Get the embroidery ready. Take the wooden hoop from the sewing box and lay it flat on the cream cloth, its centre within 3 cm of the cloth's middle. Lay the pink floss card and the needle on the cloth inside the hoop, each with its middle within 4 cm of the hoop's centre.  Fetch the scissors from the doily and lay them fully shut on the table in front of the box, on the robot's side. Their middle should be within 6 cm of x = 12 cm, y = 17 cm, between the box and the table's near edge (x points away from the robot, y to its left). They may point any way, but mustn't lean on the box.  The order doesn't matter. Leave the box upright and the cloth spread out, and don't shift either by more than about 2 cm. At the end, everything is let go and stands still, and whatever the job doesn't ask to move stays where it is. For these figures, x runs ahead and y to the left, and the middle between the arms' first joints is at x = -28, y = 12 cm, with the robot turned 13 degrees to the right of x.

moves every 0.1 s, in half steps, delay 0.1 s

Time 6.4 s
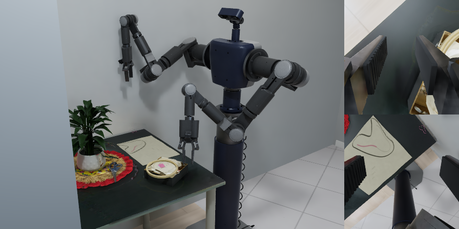C520 R439634749503600503516496599073e477617738 L516699615497593463401502515031e581672643

L432530558484502506500
L460538531492500504500e495494482
L487540501e507502468
L497520491
L499504497
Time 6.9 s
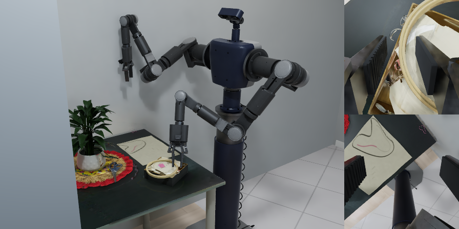C520 R439634749503600503516496599073e477617738 L508708621495590456401501515031e580671640

hold
L496498502
L496498502
L497498501
hold
L499500502
L497502501
L497504501e496492471
L500504500e496490463
L498500492
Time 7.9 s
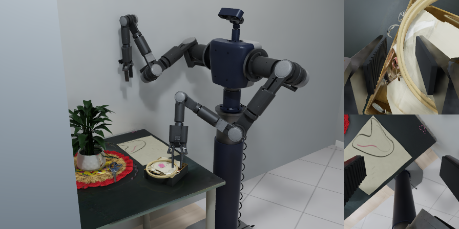C520 R439634749503600503516496599073e477617738 L507709621494590457401501515031e580670637

L499504497
L500506500
L501506498e497492476
L499504497e496490473
L498500492
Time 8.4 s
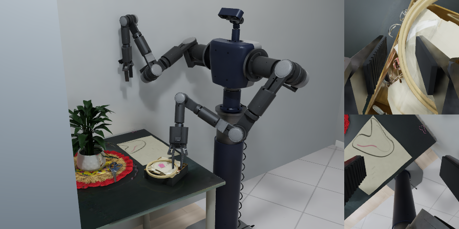C520 R439634749503600503516496599073e477617738 L508710621494590457401501515031e580669634

L498504499
L500504500
L500504500
L500504500e498494484
L501504498e498494482
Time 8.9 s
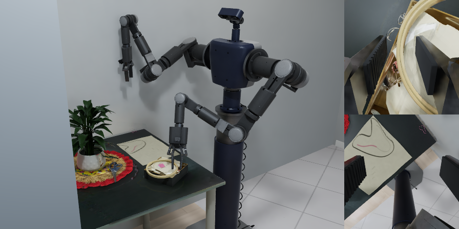C520 R439634749503600503516496599073e477617738 L507710621494590456401501515031e580669632

L499504494
L498506499
hold
L500504500
L500504500
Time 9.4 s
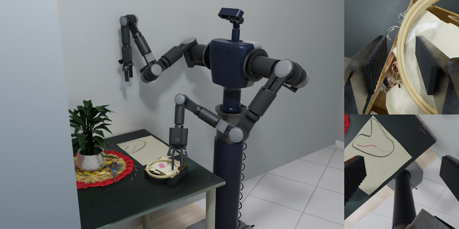C520 R439634749503600503516496599073e477617738 L507711621494590456401501515031e580668630

L501506498
L501504498
L500504500
L500506500
L500506500
